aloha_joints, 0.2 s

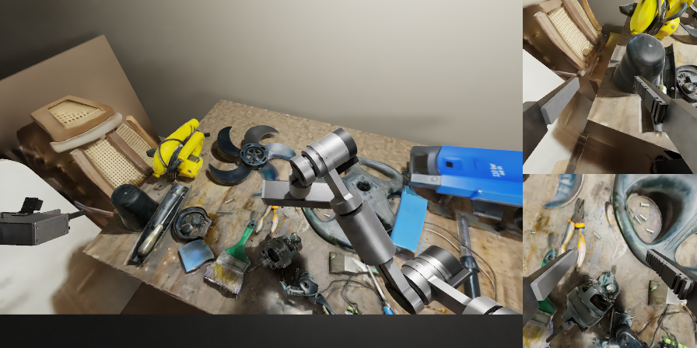R joints 143 -108 -120 -75 -4 113 37, 536 -95 153, 39 -10 -91, -12 -99 6, 74. L joints -80 -75 77 -145 -21 90 -4, 489 496 194, 71 -3 -70, -4 -100 0, 60. Torso joints 577. Base. Camera 144 1 731, 66 1 -75, 0 -100 -1
[-1.389, -1.305, 1.342, -2.537, -0.365, 1.578, -0.064, 0.65, 2.504, -1.877, -2.087, -1.309, -0.070, 1.969, 0.648, 0.81, 0.577, 0.000, 0.000, 0.000]

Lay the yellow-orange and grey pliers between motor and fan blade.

done
